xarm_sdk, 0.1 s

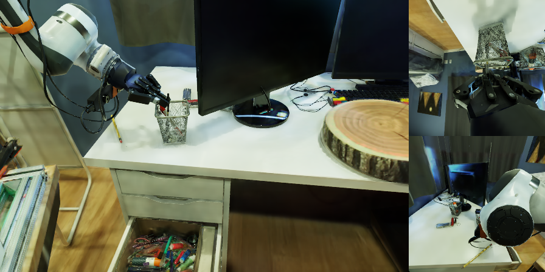R 372 -387 141, -43 -76 -48, 87 -50 1, 14. Camera -317 -314 492, 79 -21 -57, -27 -96 -1
arm.set_servo_cartesian([372.3, -387.2, 140.8, 179.2, 61.0, 59.4])
arm.set_gripper_position(137)

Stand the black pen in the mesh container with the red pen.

arm.set_servo_cartesian([372.2, -387.1, 140.8, 179.3, 61.0, 59.5])
arm.set_gripper_position(30)
